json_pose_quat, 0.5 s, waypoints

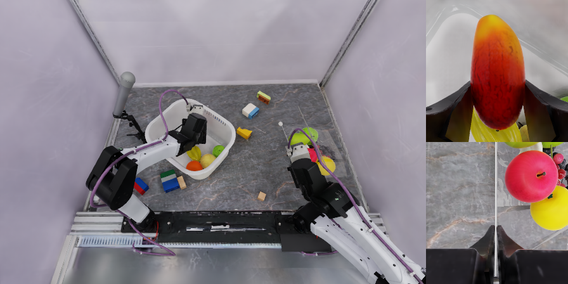R 172 -294 122, 76 -13 -64, 16 -92 37, 2. L 366 119 83, 74 -4 -67, -9 -100 -4, 50. Camera -112 15 853, 50 3 -87, 1 -100 -3
{"right": {"position": [0.172, -0.294, 0.122], "rotation": [0.140, 0.892, 0.151, 0.402], "gripper": 0.002}, "left": {"position": [0.366, 0.119, 0.083], "rotation": [0.001, 0.912, -0.048, 0.408], "gripper": 0.050}}

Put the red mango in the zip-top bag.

{"right": {"rotation": [0.141, 0.892, 0.152, 0.402], "gripper": 0.000}, "left": {"position": [0.314, 0.114, 0.218], "rotation": [0.065, 0.931, -0.038, 0.357], "gripper": 0.009}}
